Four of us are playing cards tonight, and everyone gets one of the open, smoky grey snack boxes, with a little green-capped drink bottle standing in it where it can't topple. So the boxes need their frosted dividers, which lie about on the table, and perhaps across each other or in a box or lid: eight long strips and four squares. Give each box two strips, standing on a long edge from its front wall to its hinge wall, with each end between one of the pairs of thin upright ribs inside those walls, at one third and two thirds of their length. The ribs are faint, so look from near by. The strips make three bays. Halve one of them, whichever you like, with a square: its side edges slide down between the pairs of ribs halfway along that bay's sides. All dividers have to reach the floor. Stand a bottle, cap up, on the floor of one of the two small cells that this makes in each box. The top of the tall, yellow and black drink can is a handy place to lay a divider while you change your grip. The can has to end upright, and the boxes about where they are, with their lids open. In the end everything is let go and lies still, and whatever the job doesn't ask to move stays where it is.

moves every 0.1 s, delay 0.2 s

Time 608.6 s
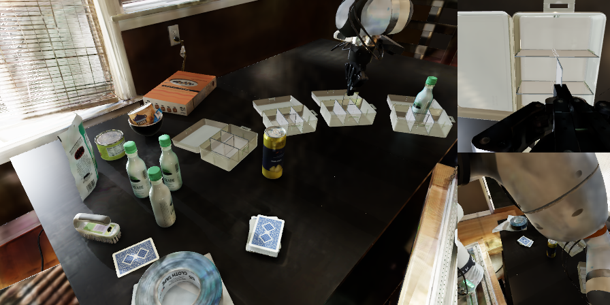C536 R597612478499600504506504400001e603474382

R500503500
R500503500
R500503500
R500503500
R500503500
R500503500
R500503500
R500503500
R500503500
hold
R500495502
R500493502
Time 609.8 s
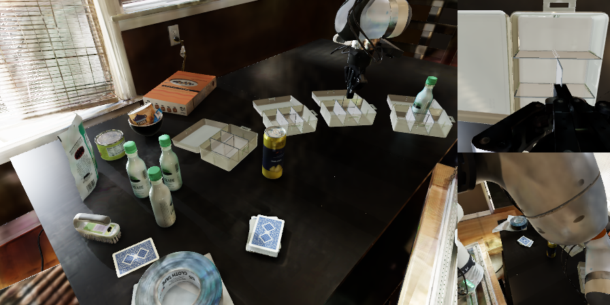C536 R597614477500600504506504400001e603475383

R500493501
R500495499
R500495498
R500496497
R500497497
